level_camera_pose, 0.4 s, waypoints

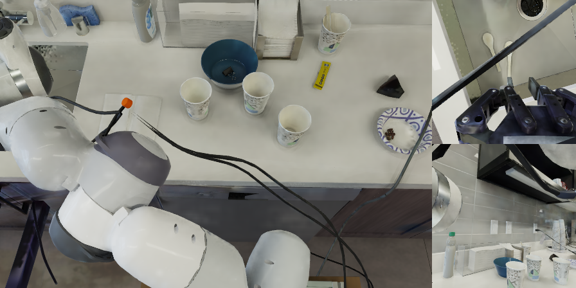R -513 886 575, -19 98 10, 28 -5 96, 29. Camera 954, -1 89 45, 100 1 0
R372721394481598510528495596029

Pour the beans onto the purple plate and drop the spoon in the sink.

R373721395483598513530492595028
